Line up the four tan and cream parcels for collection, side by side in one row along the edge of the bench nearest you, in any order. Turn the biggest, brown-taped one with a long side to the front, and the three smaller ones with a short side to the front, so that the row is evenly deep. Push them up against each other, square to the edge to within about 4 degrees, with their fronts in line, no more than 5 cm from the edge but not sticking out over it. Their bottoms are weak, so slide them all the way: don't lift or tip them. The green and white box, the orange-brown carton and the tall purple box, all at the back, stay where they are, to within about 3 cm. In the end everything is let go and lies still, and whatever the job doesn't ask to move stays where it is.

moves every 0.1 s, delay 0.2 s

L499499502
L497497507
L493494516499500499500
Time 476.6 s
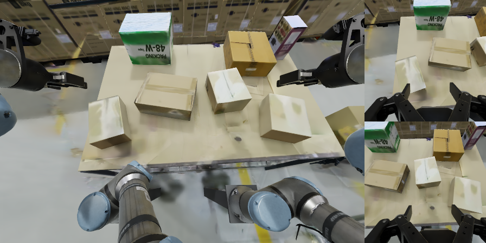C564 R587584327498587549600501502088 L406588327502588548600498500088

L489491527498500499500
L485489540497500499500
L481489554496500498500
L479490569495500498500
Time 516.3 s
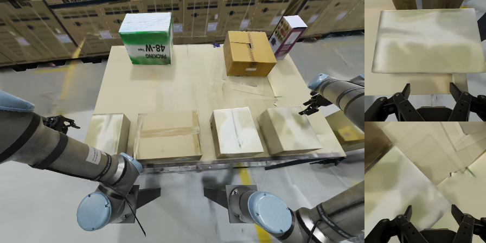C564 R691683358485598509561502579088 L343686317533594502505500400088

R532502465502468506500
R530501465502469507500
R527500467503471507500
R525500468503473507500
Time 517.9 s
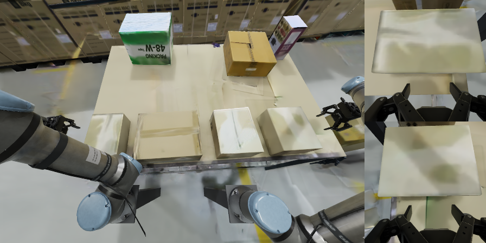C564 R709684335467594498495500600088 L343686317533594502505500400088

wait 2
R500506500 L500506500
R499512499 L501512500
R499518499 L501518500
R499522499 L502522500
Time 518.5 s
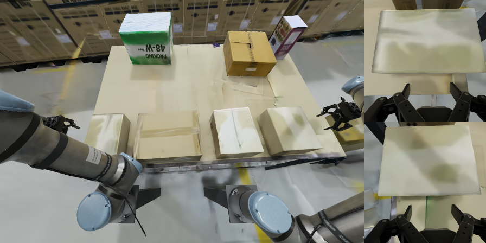C564 R710684335467594498495500600088 L343686317533594502505500400088

R499524499 L502524501
R499525499 L503525501
R499526499 L503525501
R499526499 L503526501
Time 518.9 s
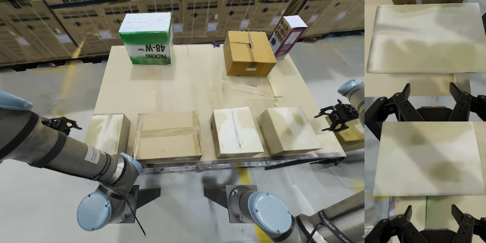C564 R710689335467594498495500600088 L343691317533594502505500400088

R499520499 L502520500
R496519499 L505520500
R493519499 L507519500
R491520499 L510520501
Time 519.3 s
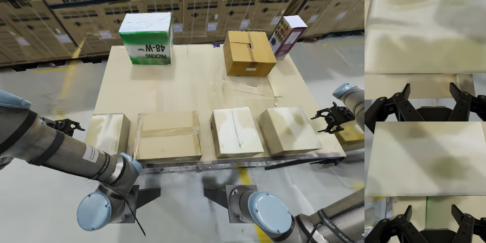C564 R709695335467594498495500600088 L343697317533594502505500400088

R486517499 L515516501
R481512499 L518512501
R478508499 L522508501
R476504499 L523506501
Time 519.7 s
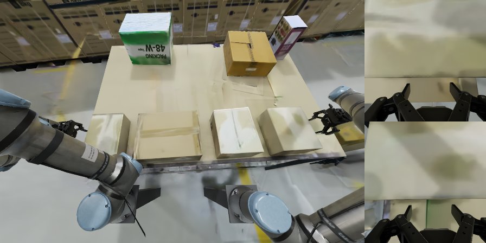C564 R708698335467594498495500600088 L345700317533594502505500400088

R476501499 L524504501
R474501498 L526503501
R476501499 L524502501
R476500499 L524502501
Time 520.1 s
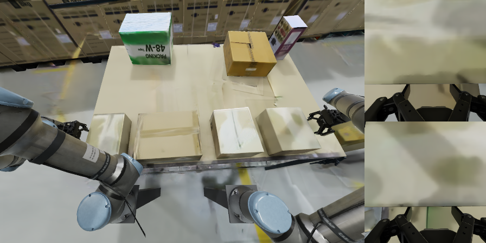C564 R703701334467594498495500600088 L350702317533595502505500400088

R476500499 L524501501
R475500498 L525501501
R474500498 L526501501
R474500498 L526501501
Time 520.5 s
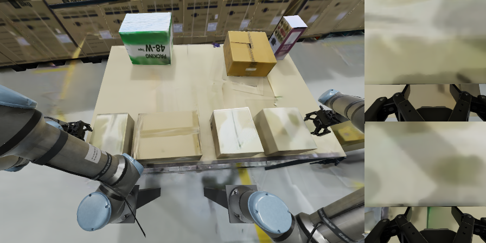C564 R697701334467594498495500600088 L356703318533595502505500400088

R474500498 L526501502
R476499499 L523501501
R476499499 L524501501
R476499499 L524501501
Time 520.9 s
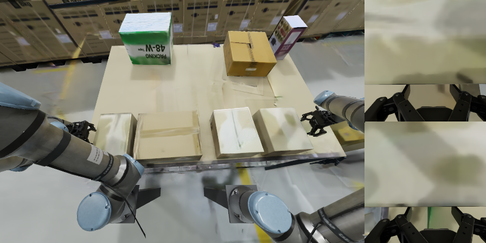C564 R691702333467594498495500600088 L362703318533595502505500400088

R475499498 L525501501
R474499498 L525501501
R474499498 L526501501
R474500498 L526500501
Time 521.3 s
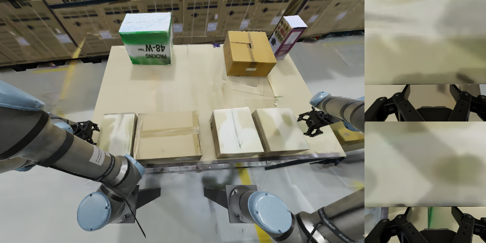C564 R686702333467594498495500600088 L367703318533595502505500400088

R476500499 L524500501
R477500499 L523500501
R477500499 L523501501
R478499498 L523501501
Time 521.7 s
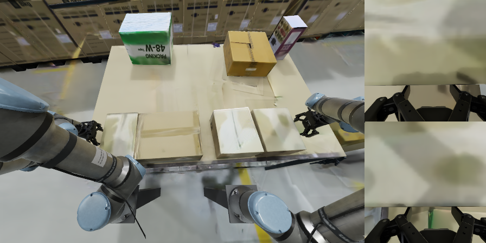C564 R680702332467594498495500600088 L373703318532595502505500400088

R479499498 L522501501
R480499498 L521501501
R482499499 L519501501
R484499499 L518501501
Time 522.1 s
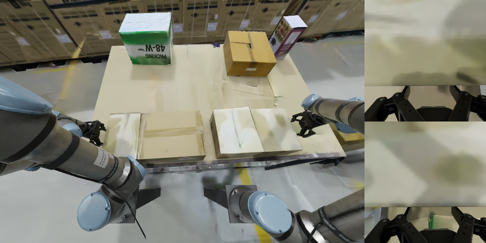C564 R675702332467594498495500600088 L377704319532595502505500400088

R485499499 L516501500
R486499499 L515501500
R487500499 L514501500
R488500500 L513500500
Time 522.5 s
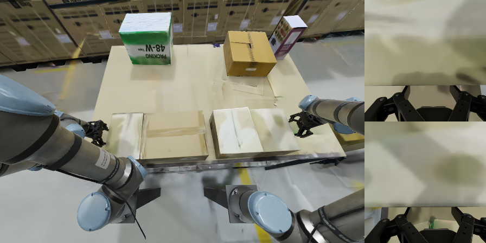C564 R672702332467595498495500600088 L381704319532595502505500400088

R489500500 L512500500
R490499500 L511500500
R490499500 L510500500
R491499500 L509500500
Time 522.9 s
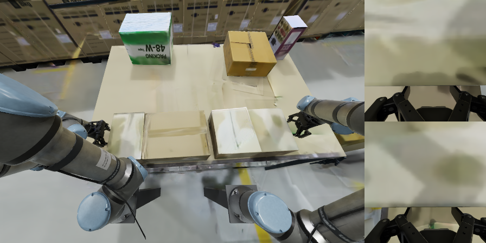C564 R670702331467595498495500600088 L383704319532595502505500400088

R492499500 L508500500
R492499500 L508500500
R493499500 L507501500
R493499500 L507501500
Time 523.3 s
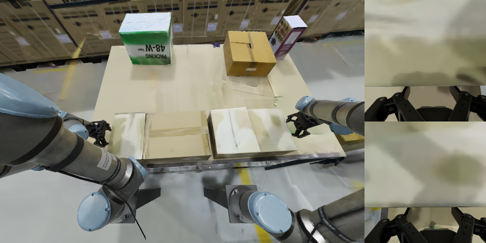C564 R668702331467595498495500600088 L385704319532595502505500400088

R493499500 L507501500
R494499500 L507500500
R494499500 L507500500
R494499500 L507500500
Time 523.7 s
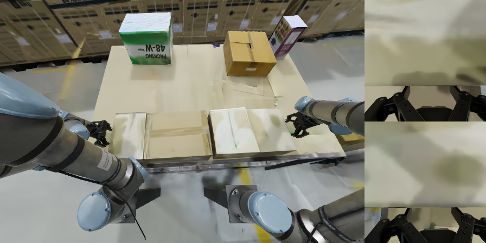C564 R667702331467595498495500600088 L386704319532595502505500400088

R494499500 L506500500
R494499500 L506500500
R494499500 L506500500
R494499500 L506500500
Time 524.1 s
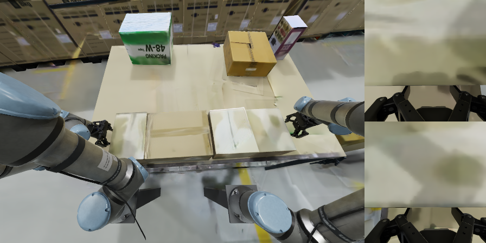C564 R666702331467595498495500600088 L387704319532595502505500400088

R494499500 L506500500
R495499500 L505500500
R496499500 L505501500
R497499500 L504501500
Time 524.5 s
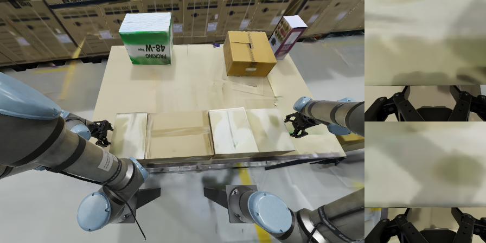C564 R665702331467595498495500600088 L388704319532595502505500400088

R497499500 L503501500
R498499500 L503501500
R498499500 L503500500
R498499500 L503500500
R498499500 L503500500
R497499500 L504500500
R496499500 L505500500
R495499500 L506500500
R494499500 L506501500
R495499500 L505501500
R495499500 L505501500
